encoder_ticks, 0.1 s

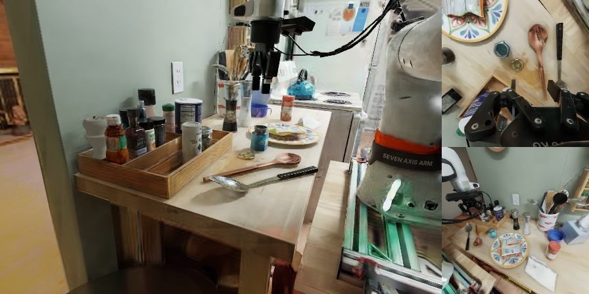R joints 12 -37 -15 -159 -10 124 -39, 340 -12 205, 0 0 -100, -69 73 0, 62. Camera 109 649 293, 43 -83 -35, -88 -47 3
2190,1628,1879,243,1933,3458,1604,62

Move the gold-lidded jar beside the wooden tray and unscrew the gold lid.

done
